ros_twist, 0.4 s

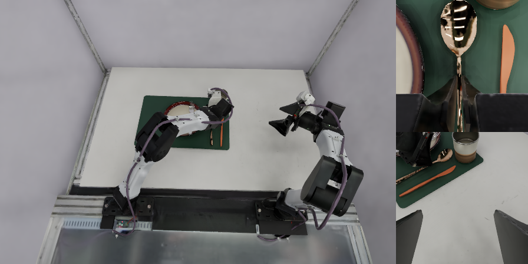R 337 -287 195, 60 78 -19, 79 -61 -2, 86. L 413 -29 28, 70 2 -71, 1 -100 -1, 4. Camera -166 15 950, 49 2 -87, 3 -100 -1

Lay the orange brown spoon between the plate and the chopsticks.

right_twist: {linear: {x: 0.000, y: 0.000, z: 0.000}, angular: {x: 0.00, y: 0.00, z: 0.00}}
right_gripper: {position: 0.087}
left_twist: {linear: {x: 0.000, y: 0.000, z: -0.006}, angular: {x: 0.00, y: 0.00, z: 0.00}}
left_gripper: {position: 0.019}
